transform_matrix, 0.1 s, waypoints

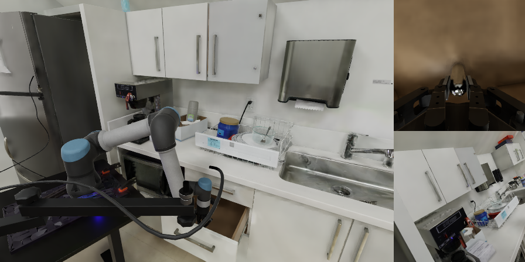R 460 -360 -293, -8 1 -100, 7 -100 -1, 24. Camera -196 -978 657, 66 66 -37, 71 -71 0
matrix: 0.994 0.073 -0.081 0.460 0.073 -0.997 0.006 -0.360 -0.080 -0.012 -0.997 -0.293; gripper: 0.024

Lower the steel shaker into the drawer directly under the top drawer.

matrix: 0.994 0.076 -0.078 0.461 0.077 -0.997 0.003 -0.363 -0.078 -0.009 -0.997 -0.293; gripper: 0.000
